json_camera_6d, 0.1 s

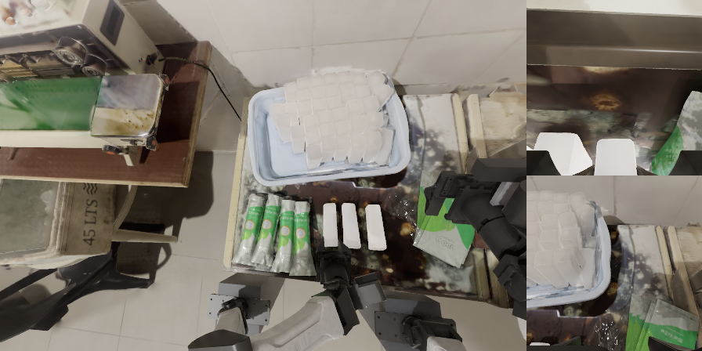R 397 39 489, 19 -56 81, 98 3 -20, 74. L 202 192 674, 17 -25 95, -98 1 18, 37. Camera 764, -18 -25 -95
{"right": {"position": [0.397, 0.039, 0.489], "rotation": [-0.088, -0.831, -0.549, 0.979, 0.031, -0.204], "gripper": 0.074}, "left": {"position": [0.202, 0.192, 0.674], "rotation": [0.058, 0.968, 0.242, -0.984, 0.014, 0.180], "gripper": 0.037}}

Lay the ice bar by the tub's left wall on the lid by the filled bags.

{"right": {"position": [0.397, 0.040, 0.489], "rotation": [-0.088, -0.831, -0.549, 0.979, 0.031, -0.204], "gripper": 0.074}, "left": {"position": [0.198, 0.193, 0.675], "rotation": [0.056, 0.970, 0.235, -0.986, 0.017, 0.165], "gripper": 0.000}}
